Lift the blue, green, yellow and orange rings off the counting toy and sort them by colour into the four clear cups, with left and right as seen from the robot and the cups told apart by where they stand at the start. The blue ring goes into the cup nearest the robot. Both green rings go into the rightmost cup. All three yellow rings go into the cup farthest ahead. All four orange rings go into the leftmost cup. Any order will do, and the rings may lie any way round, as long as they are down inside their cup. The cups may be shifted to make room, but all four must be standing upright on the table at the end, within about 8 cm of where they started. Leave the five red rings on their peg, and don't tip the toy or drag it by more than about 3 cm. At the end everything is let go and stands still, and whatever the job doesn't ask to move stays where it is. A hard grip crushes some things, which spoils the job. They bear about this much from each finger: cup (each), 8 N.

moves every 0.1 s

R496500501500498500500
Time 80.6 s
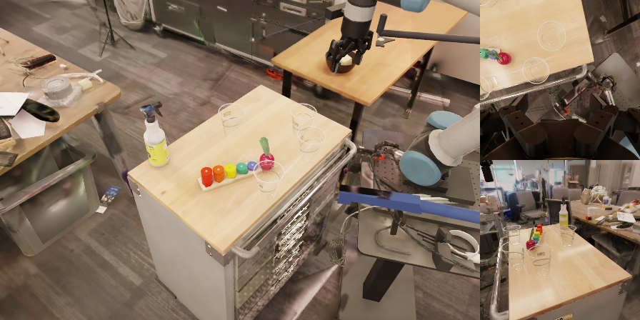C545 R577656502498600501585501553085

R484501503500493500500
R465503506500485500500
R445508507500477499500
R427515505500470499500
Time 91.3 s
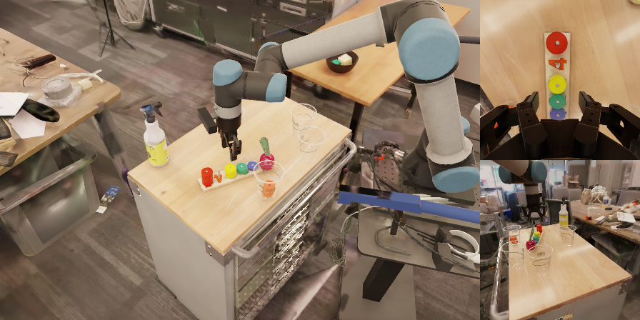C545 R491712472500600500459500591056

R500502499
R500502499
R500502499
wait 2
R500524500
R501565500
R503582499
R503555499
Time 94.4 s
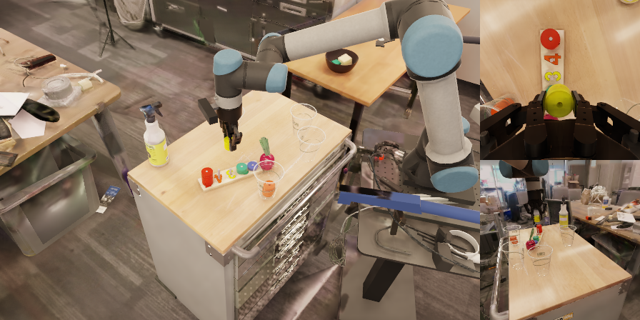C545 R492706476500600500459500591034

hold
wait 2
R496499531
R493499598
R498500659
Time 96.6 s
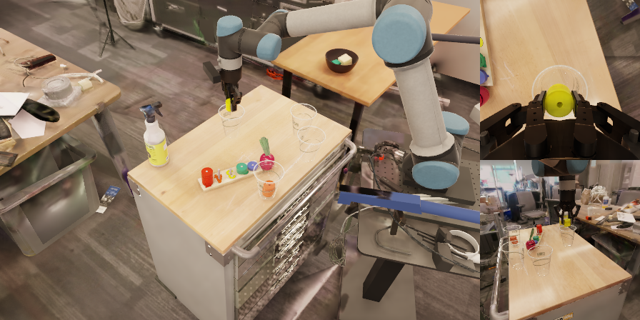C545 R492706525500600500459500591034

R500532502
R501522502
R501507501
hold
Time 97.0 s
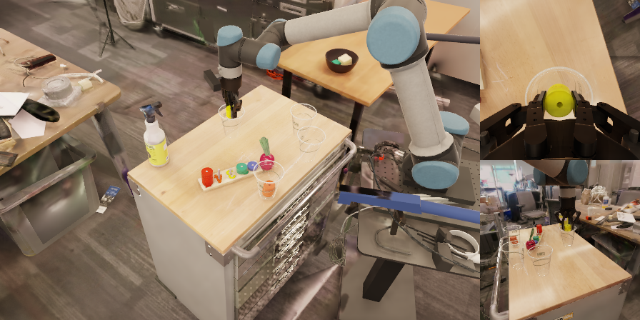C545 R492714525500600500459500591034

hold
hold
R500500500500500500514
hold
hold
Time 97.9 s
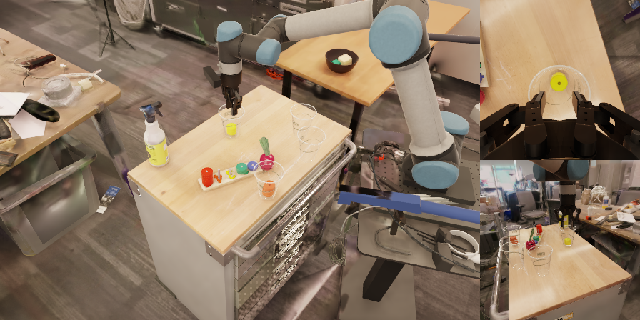C545 R492710525501600500459500591038

R499471500
R500478496500500501518
R500481493500500501518
R501488493500500501516
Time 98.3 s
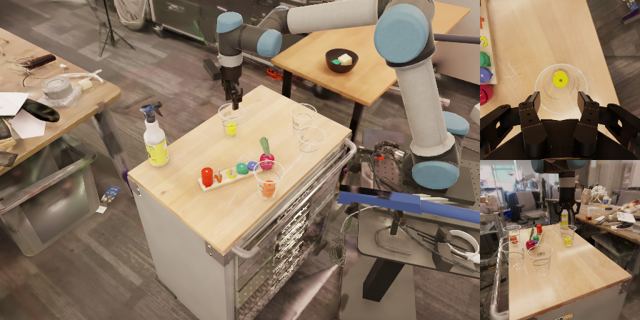C545 R492703524501600500459500591054

R500492496
R499495499
R499495499
R499496499
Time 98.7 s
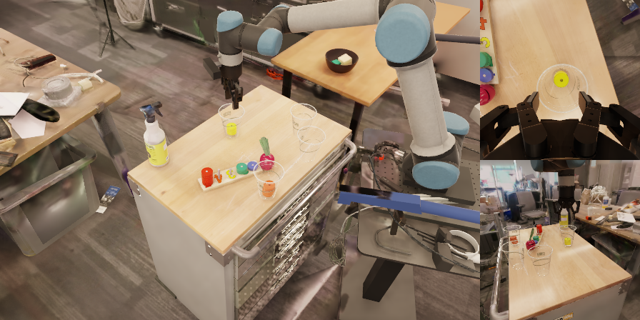C545 R492702524500600500459500591056

R500497499
hold
hold
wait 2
R500503488500501500500
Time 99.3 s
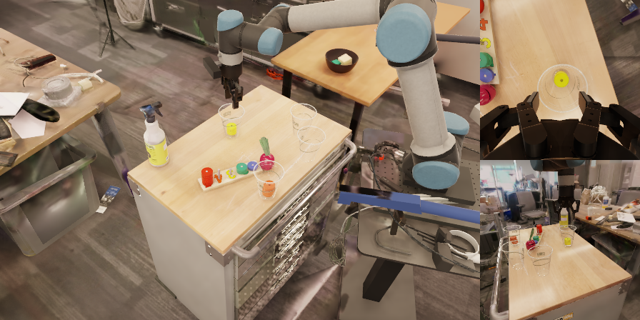C545 R492702524500600500459500591056

R501511460500504500500
R505521425500508500500
R512528400500510500500
R520530394500511500500
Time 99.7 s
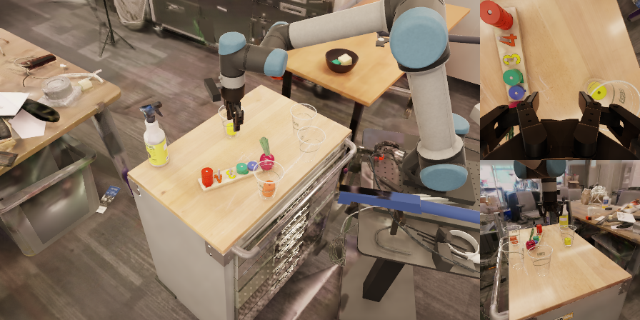C545 R495709497500600500468500595056

R524526406500509500500
R520518436500507500500
R510508471500503500500
R502502494
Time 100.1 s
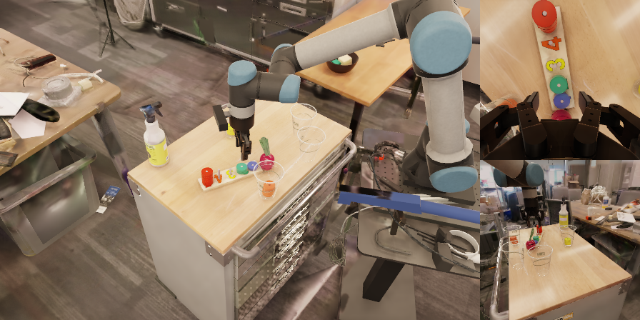C545 R501715476500600500475500597056

R500500501
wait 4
R499520500
R499557500
R501573500
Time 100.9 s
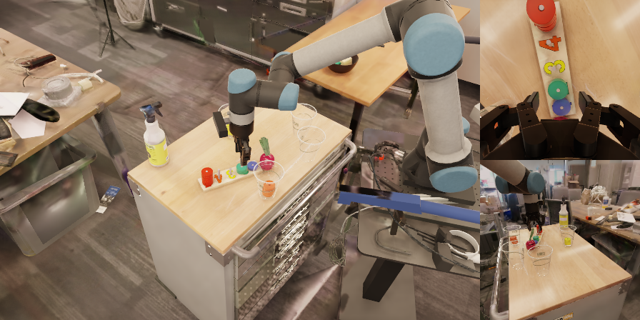C545 R500725476500600500475500597056

R503550500
R502518500
R501503500
R501503500
R501503500
R501503500
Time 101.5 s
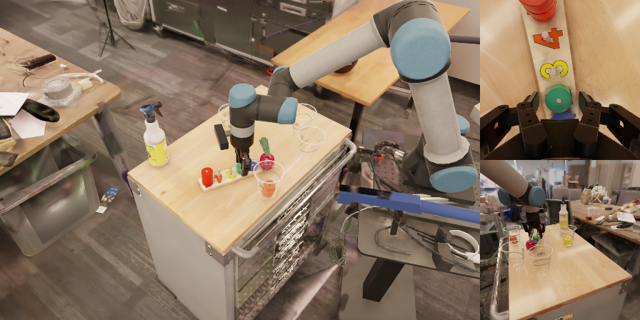C545 R501733476500600500475500597056

R501502500
hold
hold
R500501500500501500468
R500501500500501500468
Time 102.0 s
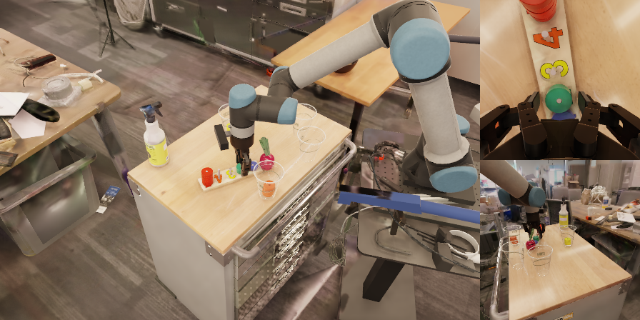C545 R501734476500600500475500597054

R500501500500500500470
R501500500500500500486
R501500500500500500490
R501500500500501500490
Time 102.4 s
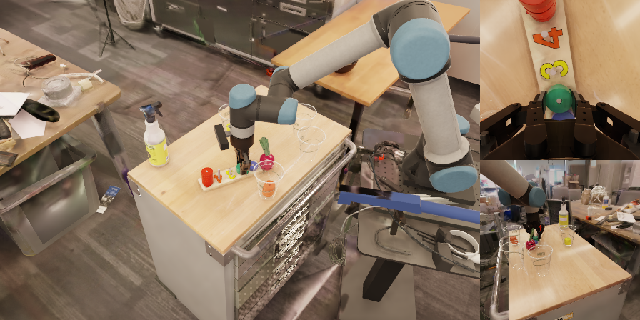C545 R501734476500600500475500597034

R500495500500500499490
R500491500
R500473500
R500457500
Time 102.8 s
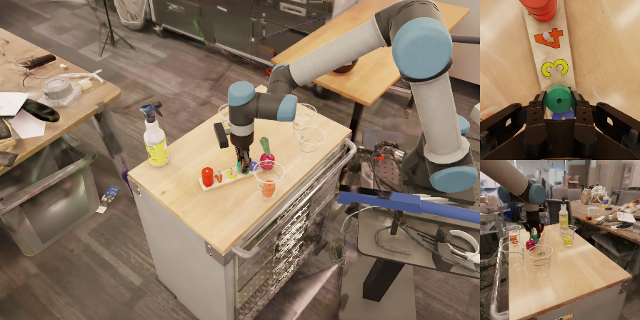C545 R501729476501600500475501597034

R500444501
R502444503
R507444508
R512444513
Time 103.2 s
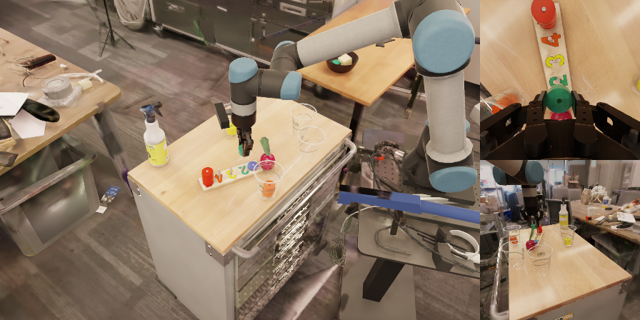C545 R503711477502600500475501597033

R509462510
R503480505
R498494500
R498495500
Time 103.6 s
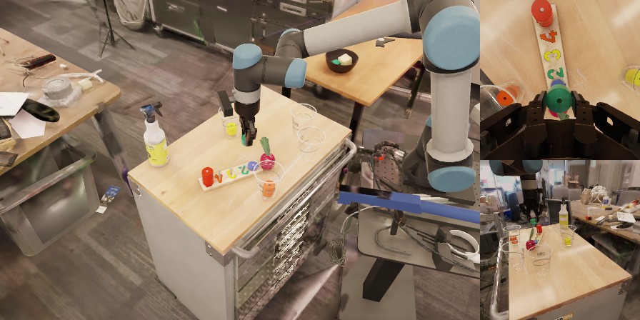C545 R505704479501600500475501597033

R499497500
hold
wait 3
R506499509
R521497533
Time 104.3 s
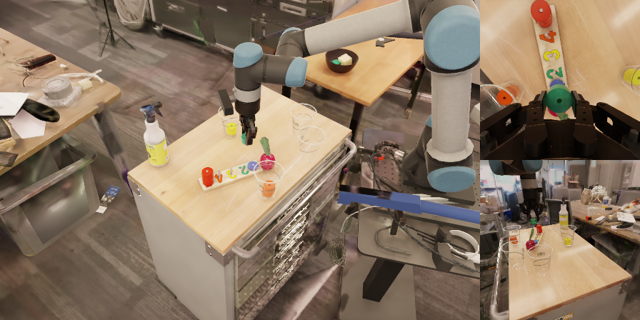C545 R506704481501600500475500597033

R545496563
R568497584
R585501588
R593505580
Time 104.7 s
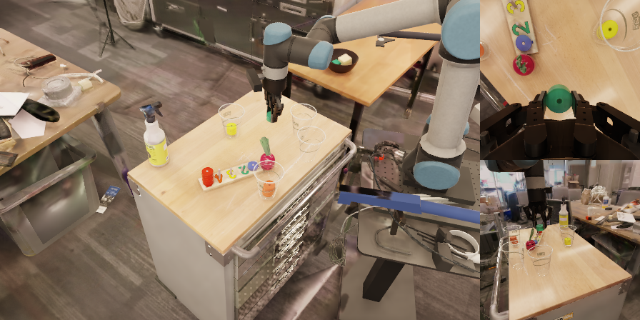C545 R526703505501600500475500597033

R591508564
R577509545
R551508526
R523505510
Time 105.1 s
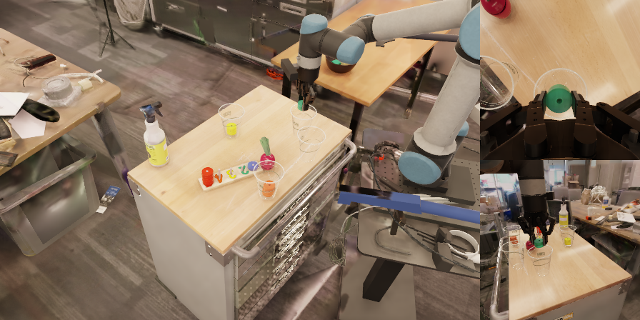C545 R555705524500600500475500597033

R506502502
hold
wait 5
R501510501
R500527502
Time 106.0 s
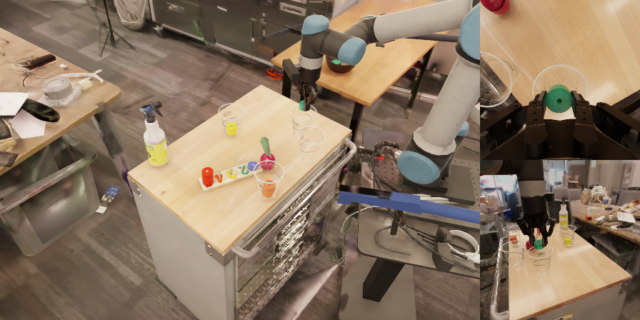C545 R556707525500600500475500597033

R500534502
R500523501
R500508501
hold
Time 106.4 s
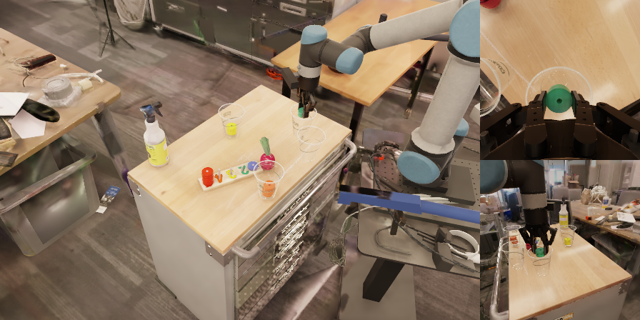C545 R556714525500600500475500597033

hold
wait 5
R500500500500500501514
R500500500500500501505
R500499500500500500505
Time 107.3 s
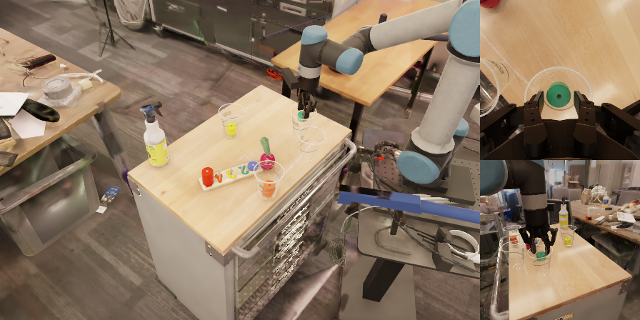C545 R556714525500600500475500597041

hold
R500486499
R500474499
R500468500
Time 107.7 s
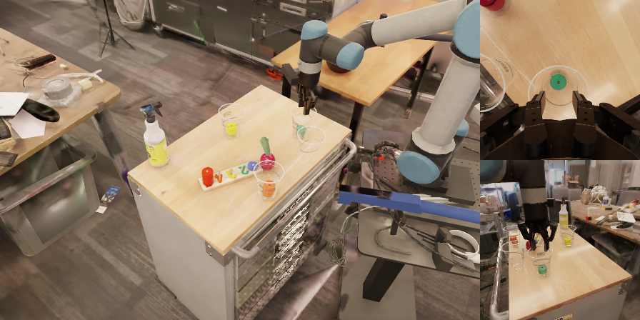C545 R556709525501600500475500597039

R500473500
R497481497500500501517
R494484494500500501517
R495491494500500500516
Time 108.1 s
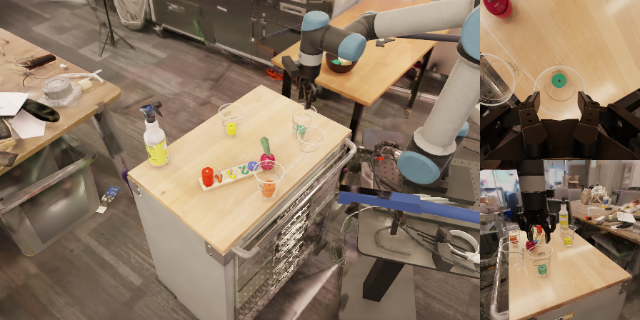C545 R555703525500600500475500597053

R498494497
R500498499
hold
hold
R494498497
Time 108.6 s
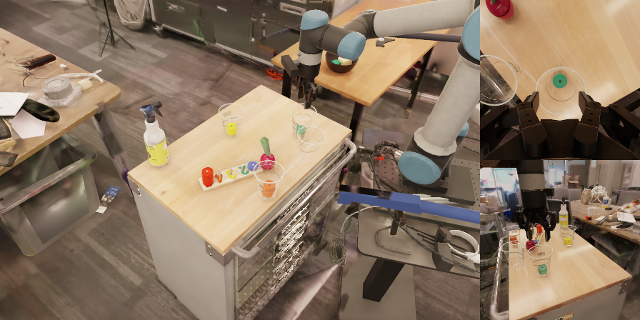C545 R554702524501600500475501597055

R479498489500502498500
R458498476499505495500
R439500460498507493500
R428504446499508491500
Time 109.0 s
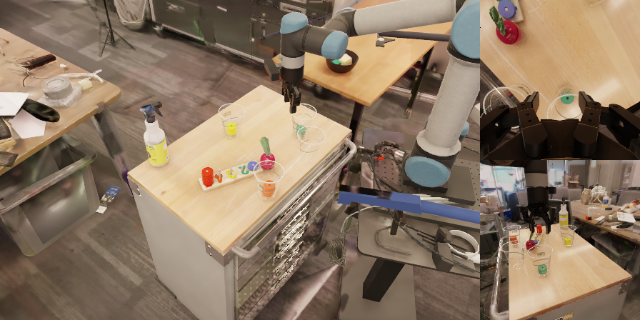C545 R539701514506600498481503598055

R425509432501508490500
R430514424503507489500
R441516423503506491500
R456516433503505493500
